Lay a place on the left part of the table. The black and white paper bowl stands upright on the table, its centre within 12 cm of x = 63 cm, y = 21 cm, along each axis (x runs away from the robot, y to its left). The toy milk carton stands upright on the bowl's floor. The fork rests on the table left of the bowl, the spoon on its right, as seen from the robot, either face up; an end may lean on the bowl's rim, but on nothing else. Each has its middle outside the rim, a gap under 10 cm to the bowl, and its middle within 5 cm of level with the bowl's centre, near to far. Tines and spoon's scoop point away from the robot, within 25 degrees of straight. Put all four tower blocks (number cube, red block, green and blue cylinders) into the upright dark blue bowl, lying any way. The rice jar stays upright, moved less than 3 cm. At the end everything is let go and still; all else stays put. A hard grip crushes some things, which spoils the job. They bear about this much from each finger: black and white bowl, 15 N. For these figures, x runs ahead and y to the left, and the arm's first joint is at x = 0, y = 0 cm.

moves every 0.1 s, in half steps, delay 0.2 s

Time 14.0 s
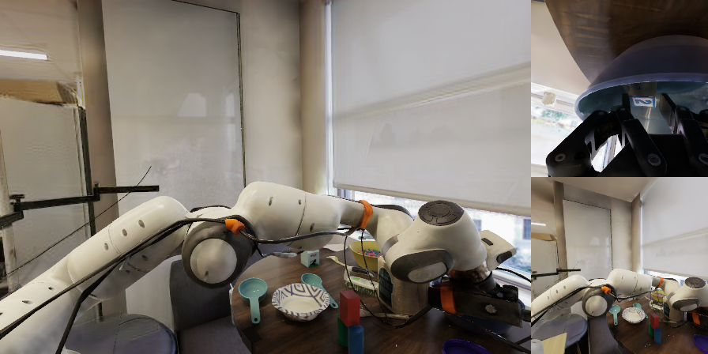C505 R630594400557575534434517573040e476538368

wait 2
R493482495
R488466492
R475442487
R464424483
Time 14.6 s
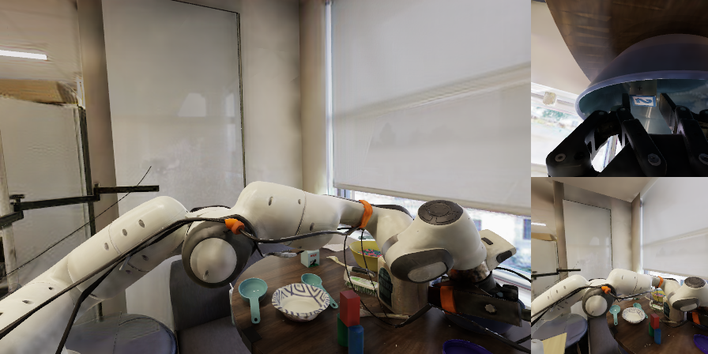C505 R630593399557575534434517574040e475537368

R441426480501502504500
R422436475502504507500
R399456473503506510500
R382474474502510511500
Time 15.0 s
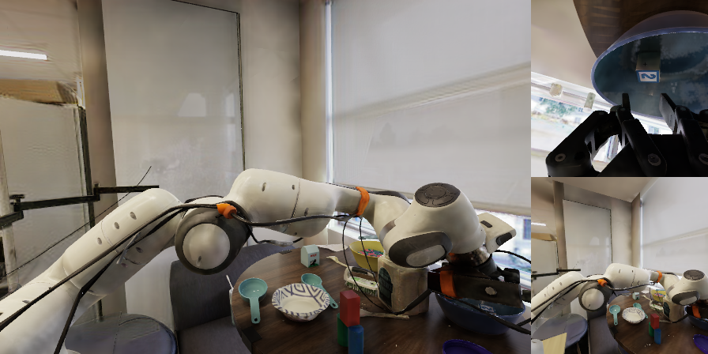C505 R627580397559573533436518575040e471527367

R371486476504510512500
R363492480504512512519
R358492482504512512519
R357492484506514513516
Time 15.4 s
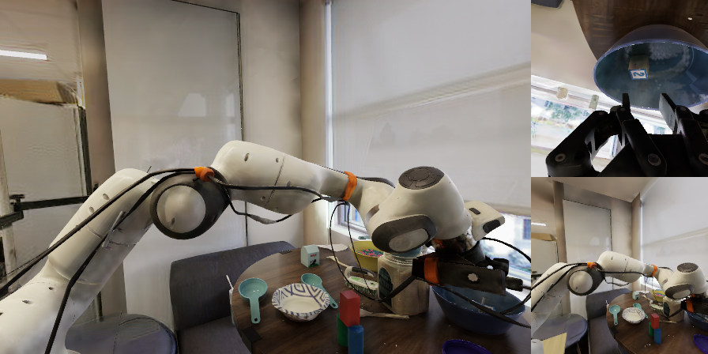C505 R617576393559575530439516578042e463515366

R355490484506514513507
R357488484507514511500
R359488485505512510500
R359488485506512508500
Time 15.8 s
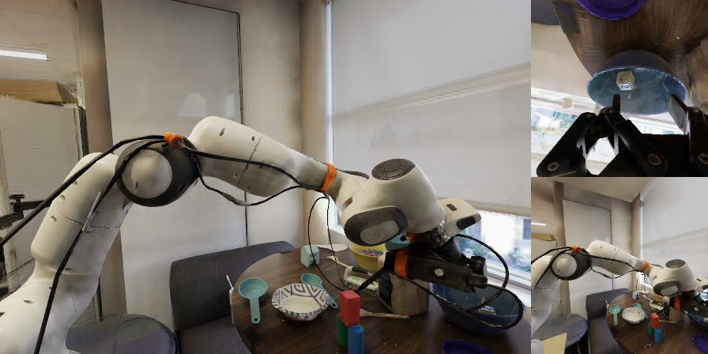C505 R601574390557577527445511583059e450502365

R361488486504512508500
R363488486504512508500
R364486484502512507500
R364486484502512507500
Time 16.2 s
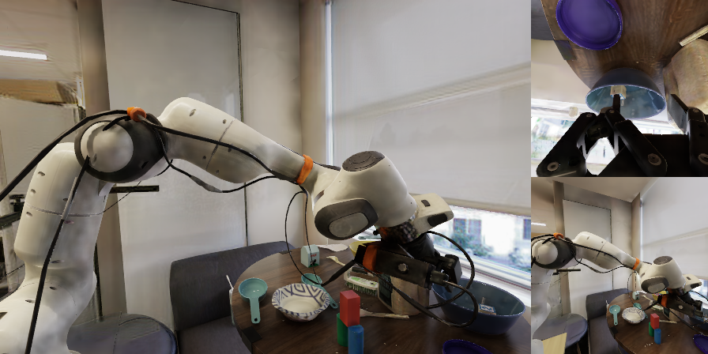C505 R586571387556579525451507587059e437493363

R365486485502512507500
R367486486502512507500
R369486486500512506500
R371486487501512504500
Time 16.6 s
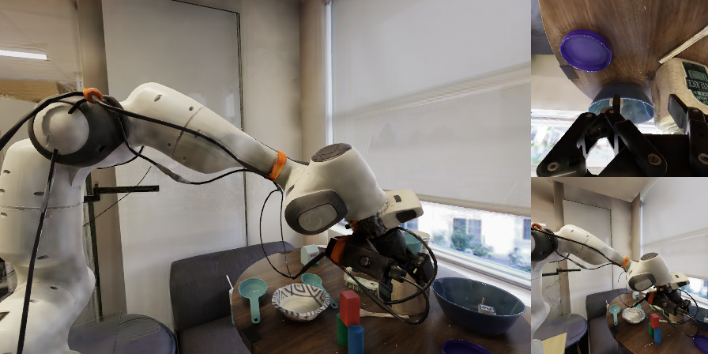C505 R573569384555580523457504590059e425488361

R371486487501512504500
R375486488502510505500
R383486489501510503500
R401490491501506503500
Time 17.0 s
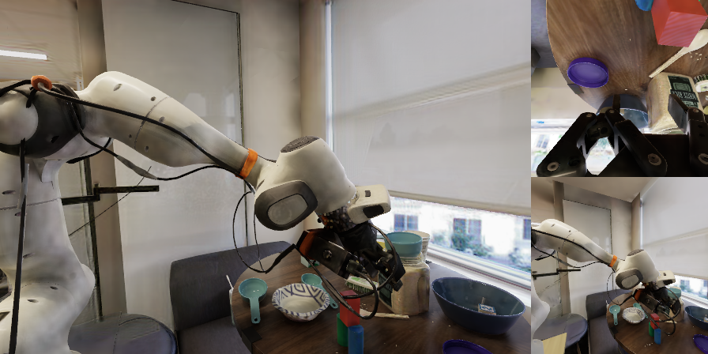C505 R557566381555582519465501594059e410485357

R412496493499506504500
R424500493
R434504494496504505500
R442504497
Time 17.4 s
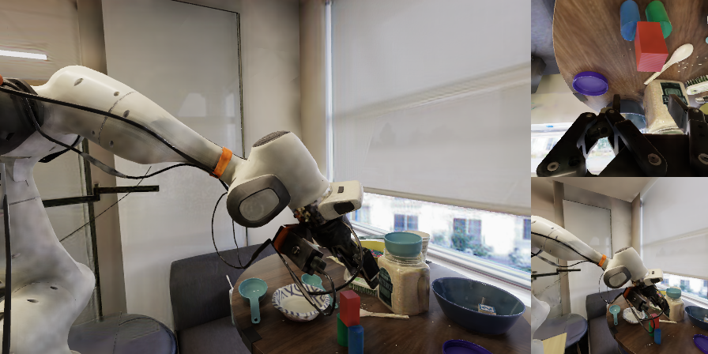C505 R548564379555582518469500595059e401484355

R450504497
R458510498497500503500
R465516498
R468522500
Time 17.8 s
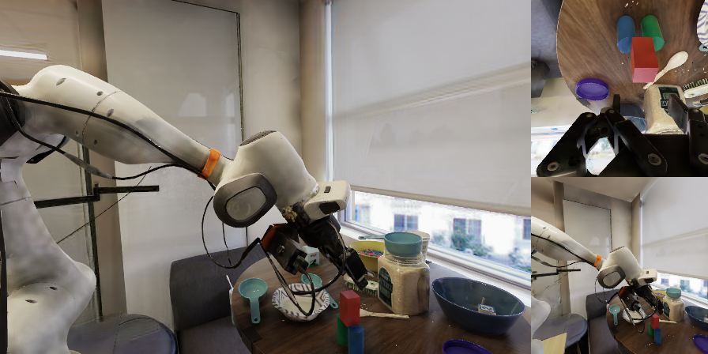C505 R543564379555582517471499596059e396484355

R472524501497500503500
R478518501
R483510500
R487504502
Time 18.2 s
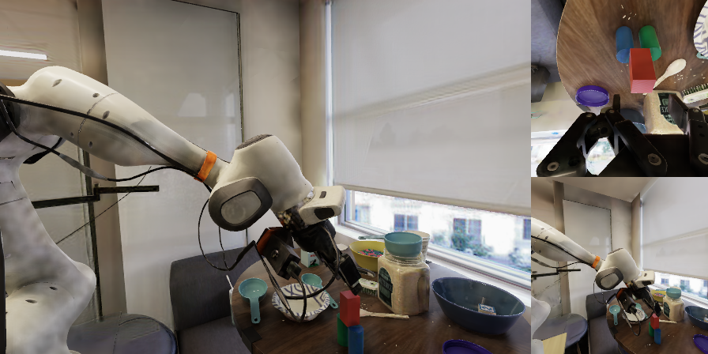C505 R541567379553583517472498596059e395484354

R487502502
R489500502
R489500500
R492500499
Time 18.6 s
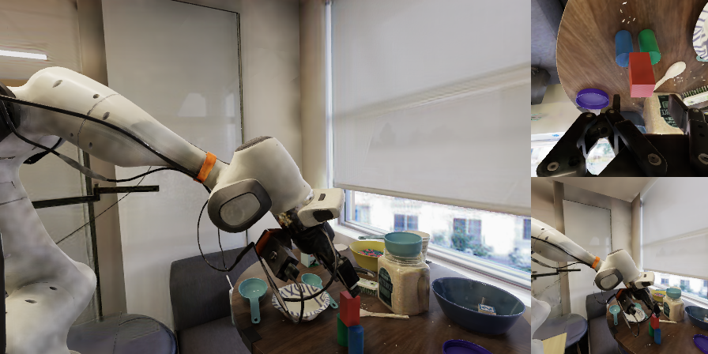C505 R540568379553583516472499596059e394484355

R494500498
hold
hold
hold
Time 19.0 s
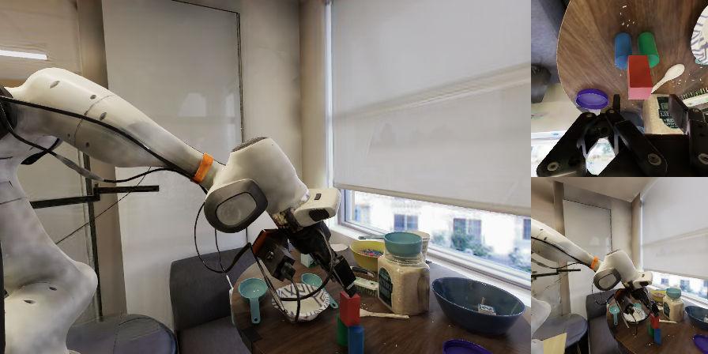C505 R539568379554583516472500596059e393484355

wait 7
R511510504
R520522505
R525536507
R529546508
R528552510
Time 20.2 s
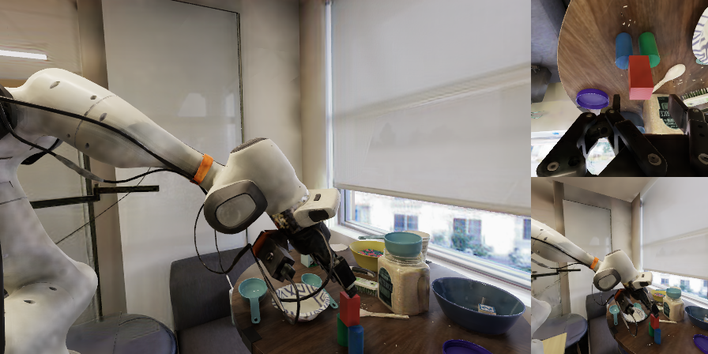C505 R540569379554583515472500596059e395484355

R525552513
R519538513502498501460
R513524511502498501460
R509510510502498501460
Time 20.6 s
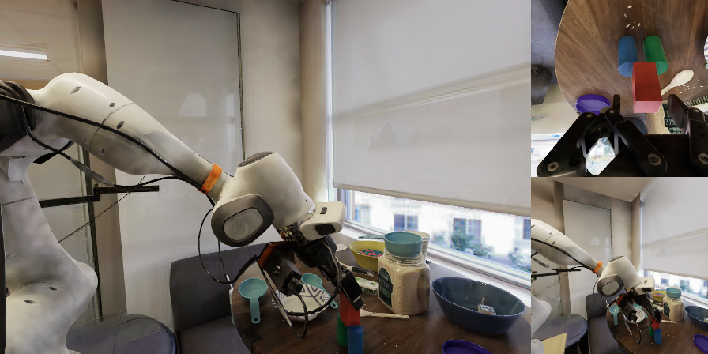C505 R543577379554583514472501596051e400484356

R506502508504498501460
R506500508504498499464
R506500508504498499470
R506500508504498501471
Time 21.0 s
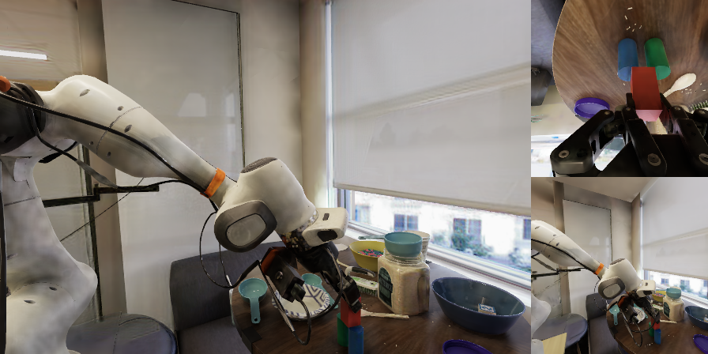C505 R543577379554583515472501596030e402484356

R504500506502500501471
R506500502
R506500502
R504500501
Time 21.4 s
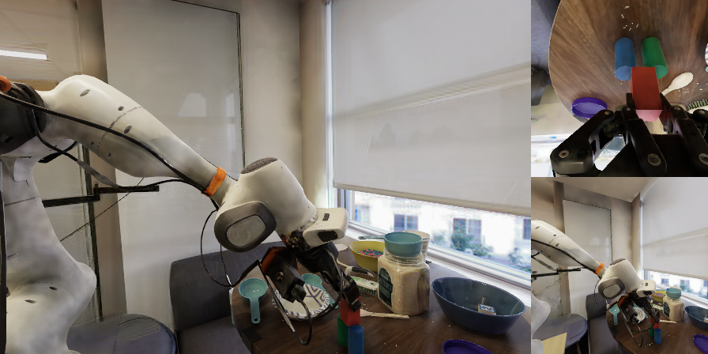C505 R543577380554583516471500596030e402484356

R504500501
R496480499
R491462497
R508450503502496501490
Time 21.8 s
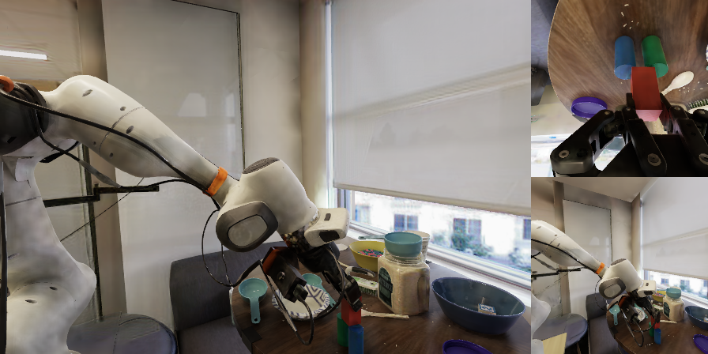C505 R544577380554583516472500596030e403484356

R521444505503494503490
R545452511503488503490
R564462518505486504490
R581476524505484504490
